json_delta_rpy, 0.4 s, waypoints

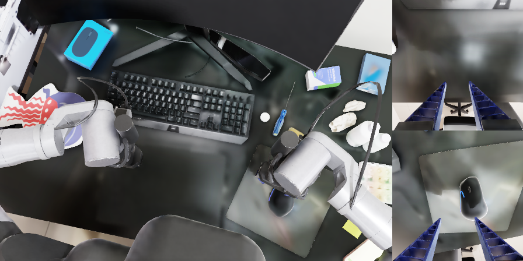R 305 -186 88, 0 0 -100, -22 -98 0, 63. L 261 216 107, 1 -1 -100, 10 -99 1, 45. Camera 142 -13 1121, 24 6 -97, 26 -97 0

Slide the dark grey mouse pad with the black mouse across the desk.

{"right": {"position": {"x": 21.5, "y": 73.7, "z": 0.5}, "rotation": {"roll": -0.4, "pitch": 0.2, "yaw": 0.0}, "grip": 0.43}, "left": {"position": {"x": 0.0, "y": 0.0, "z": 0.1}}}
